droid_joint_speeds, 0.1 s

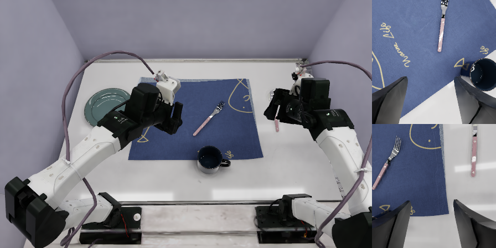R joints 3 65 60 -38 -4 13, 310 -268 207, 72 10 -69, -6 -98 -21, 65. L joints -36 71 60 -25 2 -5, 288 92 214, 62 -50 -61, -55 -83 12, 67. Camera -110 45 858, 50 0 -87, -1 -100 0

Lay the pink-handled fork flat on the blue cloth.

[-0.10, 0.28, -0.04, 0.18, 0.09, -0.13, 0.38, -0.07, 0.53, 0.27, -0.07, -0.04, 0.08, 0.37]
